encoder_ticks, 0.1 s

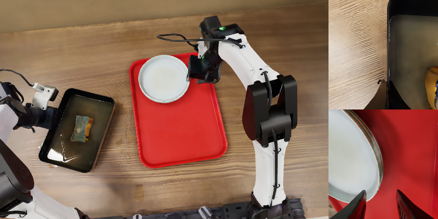R joints 9 133 110 -65 -19 19, 445 -117 64, -2 34 -94, -16 -93 -33, 39. L joints 26 115 70 -36 21 44, 376 362 37, 32 -26 -91, -34 -93 14, 3. Camera 66 12 861, 33 -2 -94, -10 -99 -1
2156,3564,3301,1313,1830,2266,39,2341,3352,2850,1642,2291,2552,3

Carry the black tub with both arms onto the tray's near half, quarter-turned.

2194,3544,3390,1207,1849,2123,52,2341,3352,2850,1642,2291,2552,0
